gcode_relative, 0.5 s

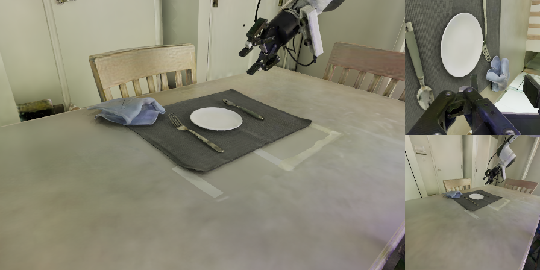R 677 -66 152, 10 80 -59, 6 59 81, 60. Camera 199 512 330, 65 -59 -48, -65 -76 5

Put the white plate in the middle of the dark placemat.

G91 G1 X0.0 Y-0.1 Z-1.1 A0.0 B0.0 C0.0 S60.3
